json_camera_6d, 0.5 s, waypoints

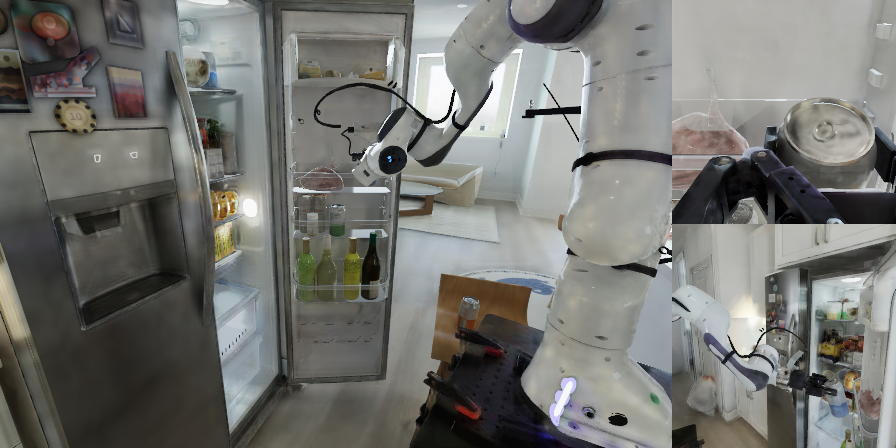R 115 -230 1114, -7 -24 97, 100 -1 7, 66. Camera 1342, 2 -95 -30
{"arm": {"position": [0.115, -0.230, 1.114], "rotation": [0.005, -0.972, -0.236, 0.998, -0.011, 0.066], "gripper": 0.066}}

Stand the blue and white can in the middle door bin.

{"arm": {"position": [0.124, -0.126, 1.128], "rotation": [0.037, -0.831, -0.556, 0.997, -0.004, 0.073], "gripper": 0.049}}
